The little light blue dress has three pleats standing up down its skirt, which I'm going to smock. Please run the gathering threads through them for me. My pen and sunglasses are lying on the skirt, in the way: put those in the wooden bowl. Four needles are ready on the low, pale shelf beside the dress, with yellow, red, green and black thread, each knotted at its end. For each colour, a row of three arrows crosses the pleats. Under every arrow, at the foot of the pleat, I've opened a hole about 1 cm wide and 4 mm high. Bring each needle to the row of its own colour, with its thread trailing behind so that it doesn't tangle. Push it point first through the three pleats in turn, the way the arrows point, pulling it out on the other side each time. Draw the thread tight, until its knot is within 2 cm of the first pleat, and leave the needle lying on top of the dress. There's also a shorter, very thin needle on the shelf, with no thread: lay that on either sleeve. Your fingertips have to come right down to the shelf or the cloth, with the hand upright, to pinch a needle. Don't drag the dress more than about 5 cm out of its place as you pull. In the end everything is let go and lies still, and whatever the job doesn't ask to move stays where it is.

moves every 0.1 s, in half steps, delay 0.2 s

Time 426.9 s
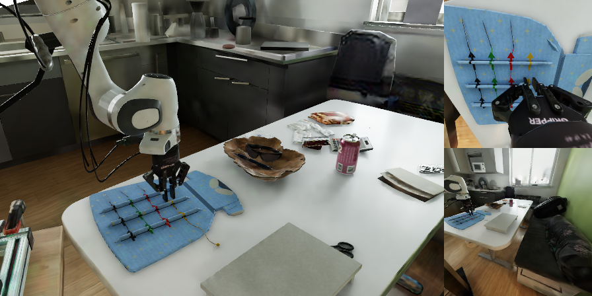C526 R464640453500600500584500555020e414487397

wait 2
R503504501
R503508501
R503510501
R503512501
R503514501
R503516501
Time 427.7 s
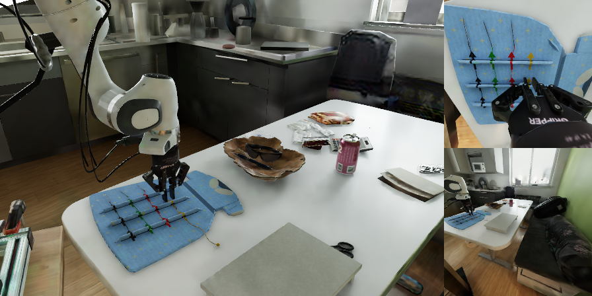C526 R464640453500600500584500555020e414487397

R503516501
R505516502
R506514503
R506514503
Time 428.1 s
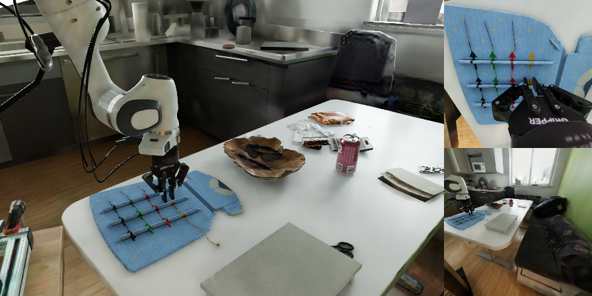C526 R464641452499600500584501555020e414487397

R506514503
R506514503
R506514503
R505512504
R506508506
R504504507
R504504507
R502506504
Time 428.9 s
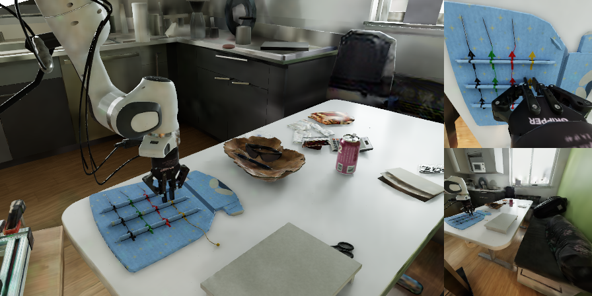C526 R464642452500600500584500555020e415487398

R501506502
R500506500
R500506500
R500506500
R500506500
R500506500
R500506500
R500506500
R500506500
R500506500
R500506500
R500506500
R500506500
R500506500
R500506500
R500506500
R500506500
R500506500
R500506500498500501493
R500506500498500501493
R500506500498500501493
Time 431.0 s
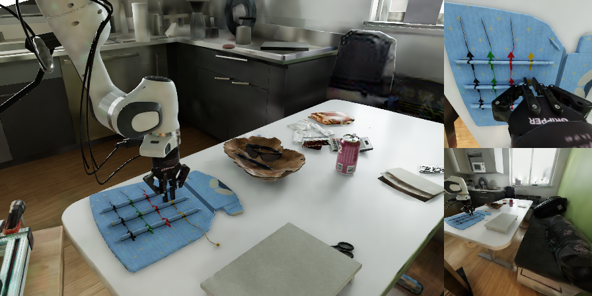C526 R464642453500600500584500555020e415488398

R500506500
R499506498
R499506498
R499506498
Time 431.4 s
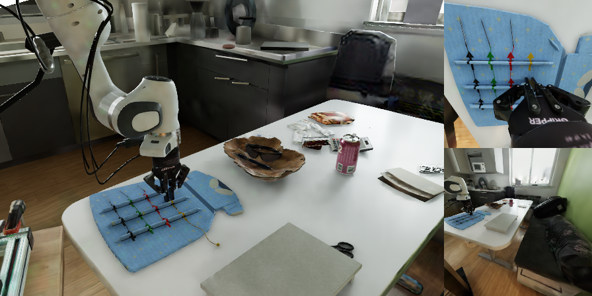C526 R464642453500600500584500555013e415488398

R499506498
R499506498
R499506498
R499506498
R499506498498500501494
R499506498498500501494
R501506497
R501506497
R501506497
R501506497
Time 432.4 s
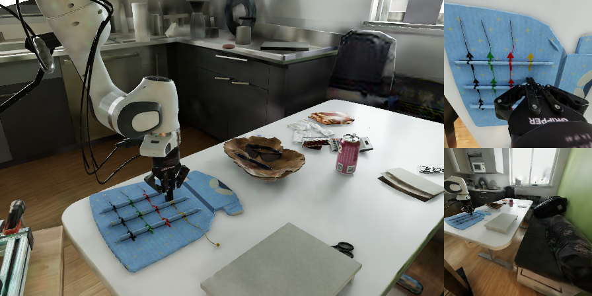C526 R464642453500600500584500555007e415488398

R501506497
R501506497
R501506497
R501506497
R501506497498502501493
R501506497498502501493
R501506497498502501495
R501506497
R501506497
R501506497
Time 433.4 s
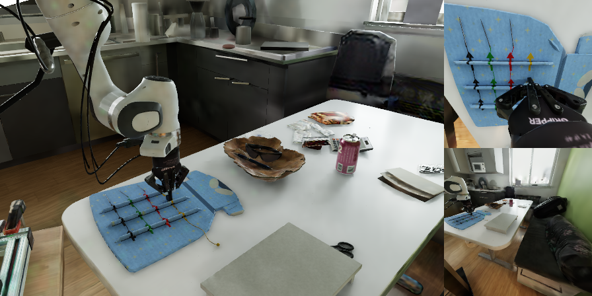C526 R464642453500600500584500555001e415488398

R501506497
R501506497
R501506497
R501506497
R501506497
R501506497
R501506497
R501506497
R501506497
R501506497
R501506497
R501506497
R501506497
R500504500
R498504501
R497504504
R493504508
R489504513
R484504516
R478504519
R477504520
R474504523
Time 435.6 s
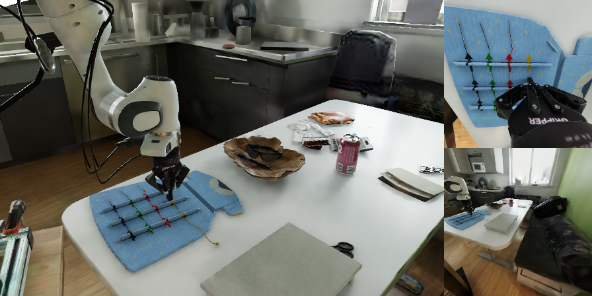C526 R464642454500600500583500555001e415488399

R474504523
R474504523
R477504517
R479504516
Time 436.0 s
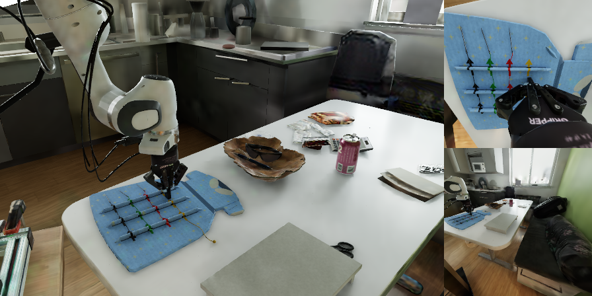C526 R463642457500600501583500556001e414489399

R479504516
R480504513
R483504511
R500500500500500500500
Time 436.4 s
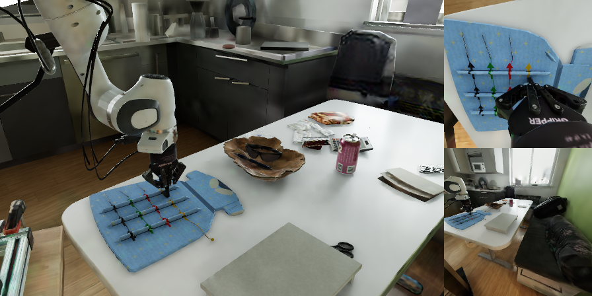C526 R461642459500600501583500555001e413489400

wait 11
R497500499
R496498500498502501500
R490498503
R485498506
R485498506
R485498506
R487498505497502499514
R487496505497502499505
R489492501497502499507
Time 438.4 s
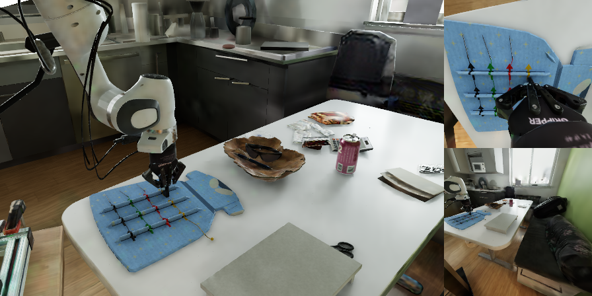C526 R461642459500600501583500555002e413489400

R492490493
R504480482496502500514
R509472475496502502510
R516472466498502501508
